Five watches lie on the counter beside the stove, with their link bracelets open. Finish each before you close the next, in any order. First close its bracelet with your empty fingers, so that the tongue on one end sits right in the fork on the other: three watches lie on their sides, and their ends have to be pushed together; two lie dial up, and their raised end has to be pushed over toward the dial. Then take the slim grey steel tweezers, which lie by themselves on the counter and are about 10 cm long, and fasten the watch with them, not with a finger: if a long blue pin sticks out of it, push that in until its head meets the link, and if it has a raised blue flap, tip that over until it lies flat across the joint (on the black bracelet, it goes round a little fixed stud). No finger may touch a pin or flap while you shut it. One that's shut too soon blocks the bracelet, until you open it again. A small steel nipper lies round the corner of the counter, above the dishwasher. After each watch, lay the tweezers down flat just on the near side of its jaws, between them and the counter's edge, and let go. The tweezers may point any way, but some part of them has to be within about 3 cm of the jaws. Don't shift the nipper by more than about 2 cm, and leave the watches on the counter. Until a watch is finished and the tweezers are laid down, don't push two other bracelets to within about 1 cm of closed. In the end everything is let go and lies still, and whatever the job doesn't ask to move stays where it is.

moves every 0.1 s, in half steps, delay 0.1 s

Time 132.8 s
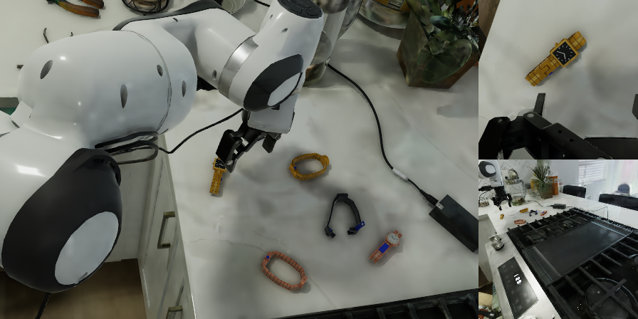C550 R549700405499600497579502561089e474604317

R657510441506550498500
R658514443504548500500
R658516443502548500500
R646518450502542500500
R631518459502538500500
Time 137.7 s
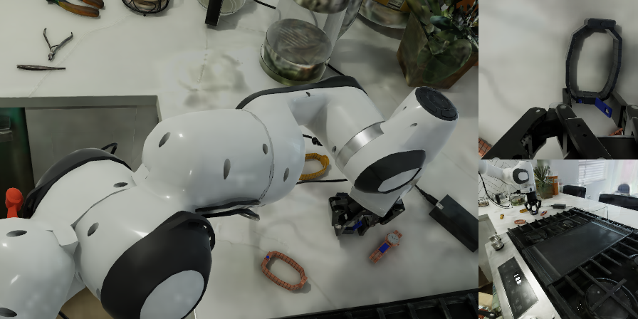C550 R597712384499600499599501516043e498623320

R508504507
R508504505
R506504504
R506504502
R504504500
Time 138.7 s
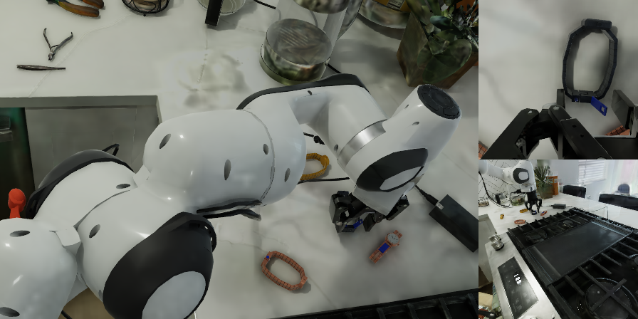C550 R598711385500600501598500518053e498624320

R491432491
R489452487
R485472485496502504500
R485482483496502504500
R483484483496502504500
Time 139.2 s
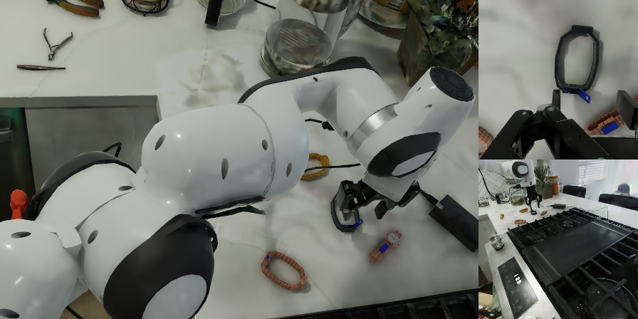C550 R600703387501600502598498519061e499624319

R483484483496502504500
R485484485
R489484487
R491490489
R495496492
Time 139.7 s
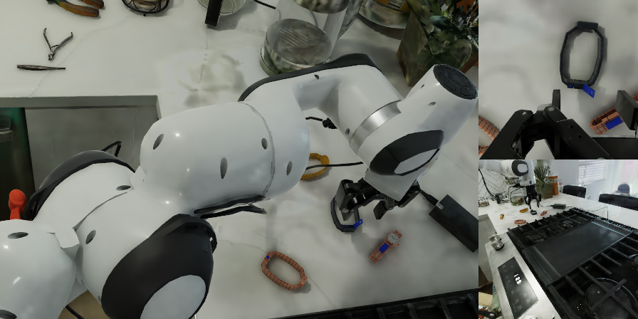C550 R599701385500600501598500519061e498623319

R494502494
R496506496
R498506500
R500504502
R502500504
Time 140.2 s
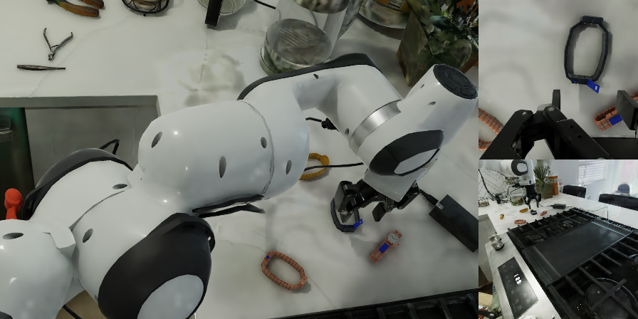C550 R598701384499600500598501519061e498622319

R504498504
R504498502
R506498502
R504500502
R504502502
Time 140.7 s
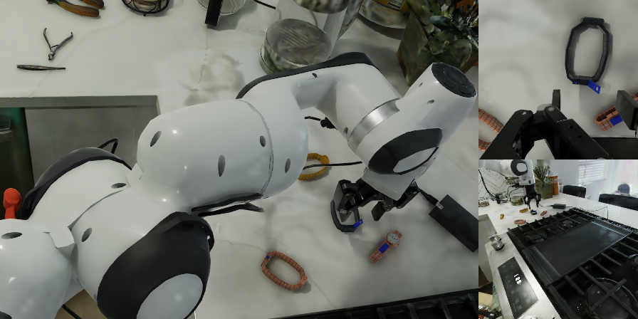C550 R597700384499600500598501518061e498622319

R504502502
R504502502
hold
hold
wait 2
R483502509500496500469
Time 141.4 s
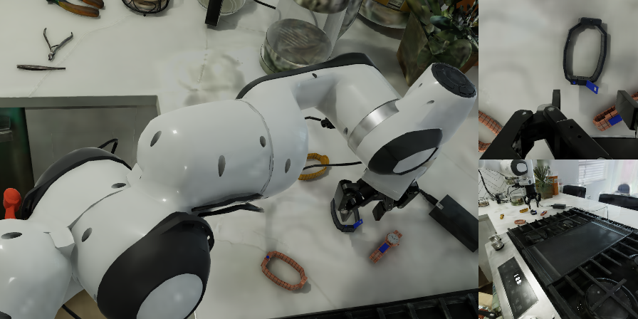C550 R598701384500600500598500518061e497621319

R467502518500490500469
R425500535500478500473
R390498550500468500482
R353494564500456502492
R331492568500450502500
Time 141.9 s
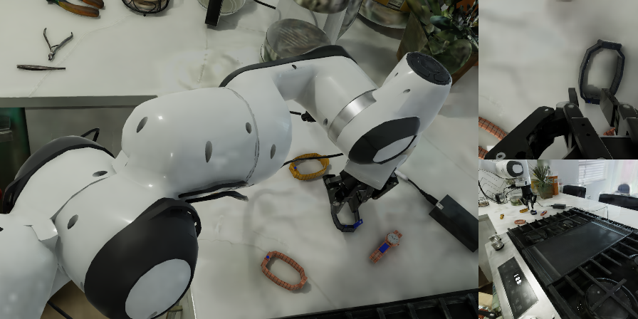C550 R589702391501600499597499526030e492618320

R321492567502446504500
R321492563502446504500
R323494559502446502500
R329494558502446502500
R333494558502444502500
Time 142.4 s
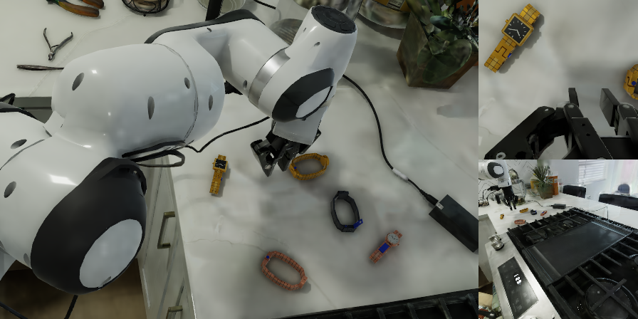C550 R556701407501600499584500554030e478608320

R335494558502444502500
R341494561502446500500
R343494563500446500500
R345494565500446500500
R347494567500446500500
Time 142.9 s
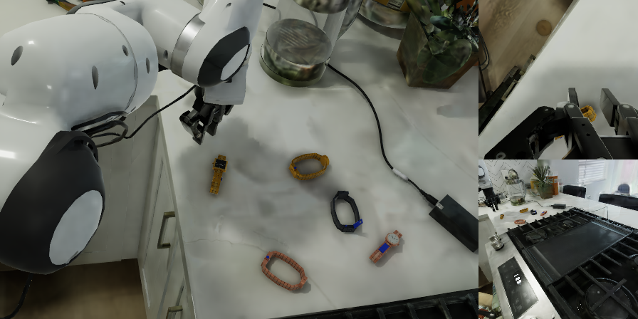C550 R522701421500600499562500578030e467603319

R350496571502446500500
R352496574502446500500
R354494576500446500500
R356494582500446500500
R357498588500446500500
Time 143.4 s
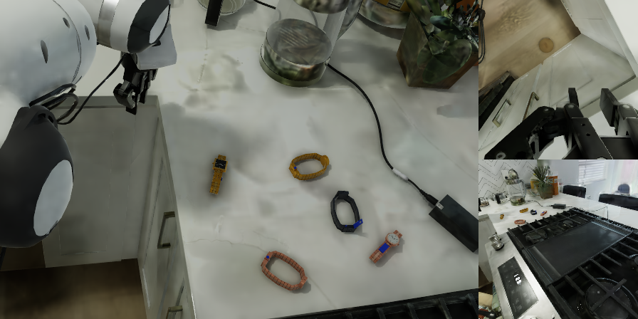C550 R492701433500600500537500593030e460603321

R359504592498448500500
R361512592496448500500
R363518592494448500500
R375520587494452500500
R390522582494456500500
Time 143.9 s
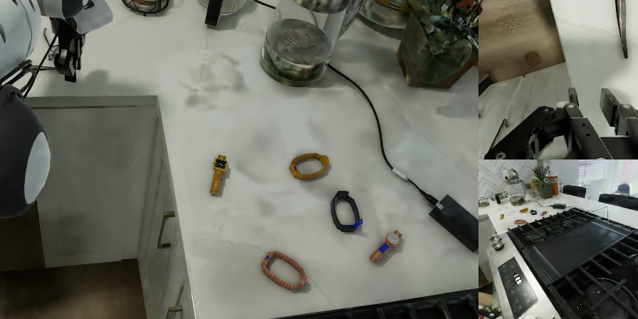C550 R458701448500600502503498600030e452609328

R421520570494464500500
R444518560494472500500
R477512542494482502500
R500508528494488502500
R513506517494492502500
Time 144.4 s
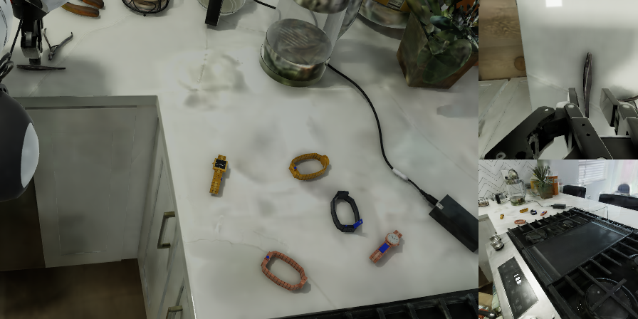C550 R441703458501600502486498599030e447620337

R515504511494494502500
R516502507494494502500
R516502505494496502500
R513500509
R509494513
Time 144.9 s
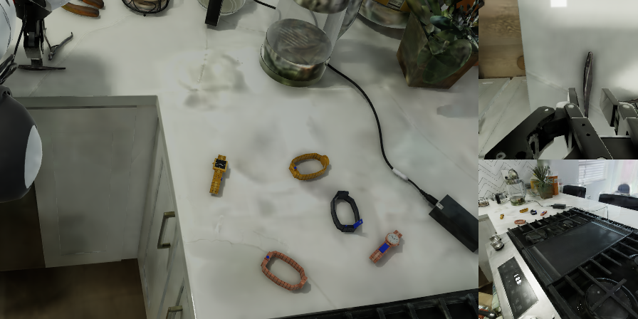C550 R442705458501600499483501599030e447623339

R501488514
R495484510
R494486506
R494492502
R494498498
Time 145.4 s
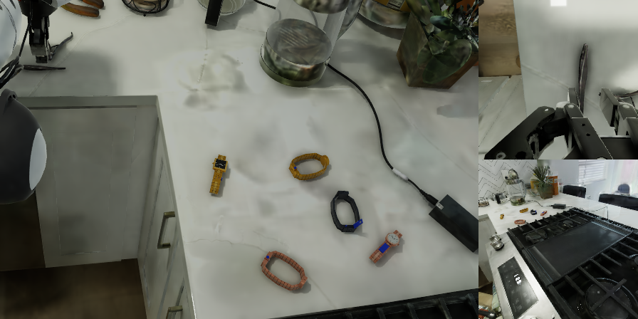C550 R443704460500600499483501599030e447625340

R496502496
R496504496
R498504496
R498502496
R498502496
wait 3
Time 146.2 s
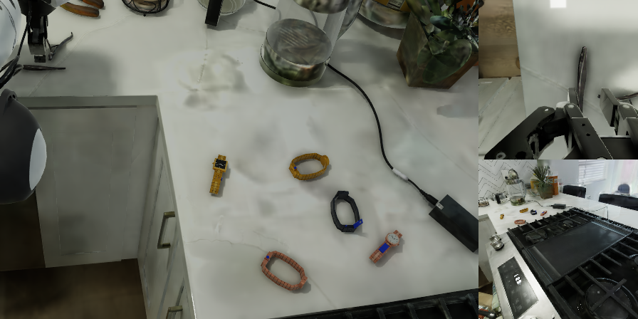C550 R442704460500600499483501599030e447626340

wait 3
R502496500
R498510500502498498500
R496526500
R492532499
R490534499
R490526501
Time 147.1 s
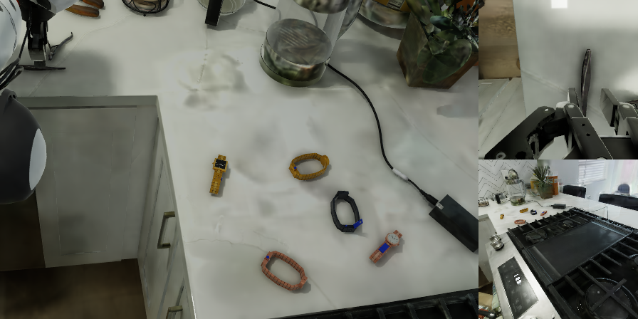C550 R442707459500600498483501598030e447626340

R492520503
R494516506
R496514506
R496514506
R496514506
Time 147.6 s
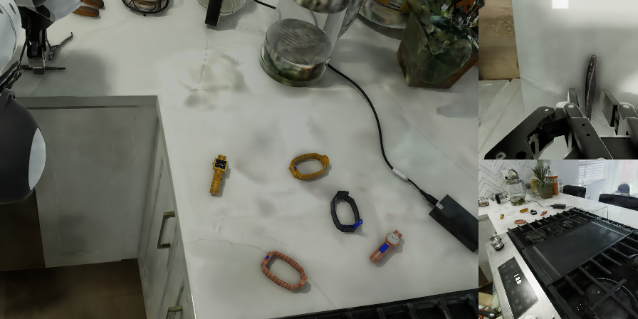C550 R442711458500600498482502598030e447626340

R495512508
R495508508
R495504508
R495502510
R495502510
R495502510
R495502508
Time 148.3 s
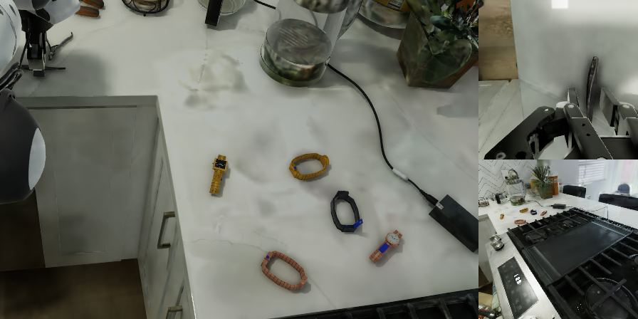C550 R441712458500600499482501598030e447626340

R498504506
R502504504
R504504502
R506504502
R506502502
R506502502
R504502502
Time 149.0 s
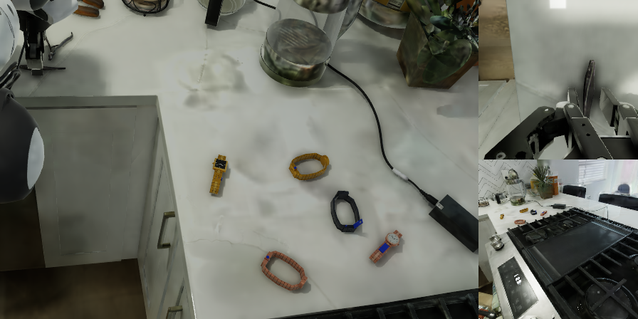C550 R441712459500600500482500598030e447626340

hold
hold
hold
hold
hold
hold
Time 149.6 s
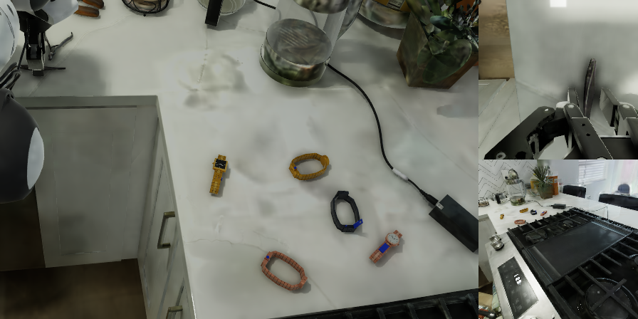C550 R441713459500600500482501598030e447626340

hold
R500498502500500500470
R500498502500500500470
R500498502500500500473
R500500500500500500482
R500476500500500500491
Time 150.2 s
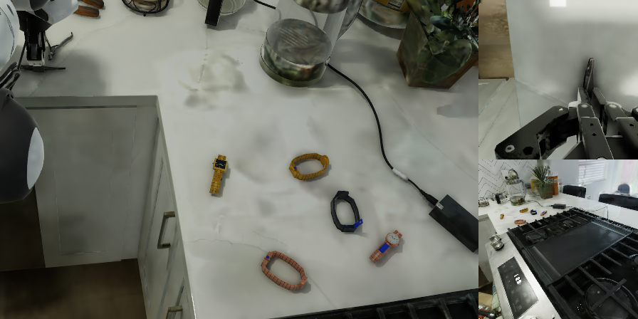C550 R441713459501600500482500598009e447626340

R500450500500500500491
R500402498500500500491
R501362490
R544362467494490498491
R586378446492480497491
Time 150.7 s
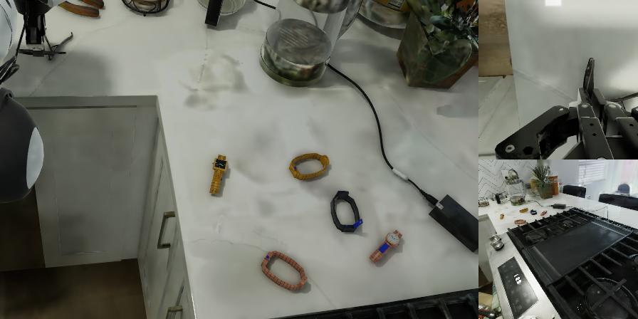C550 R442701461501600502482498598009e447624340

R634424427490470495491
R663462411488464495491
R674490398486460495491
R670500392486458495491
R662498395490456495491
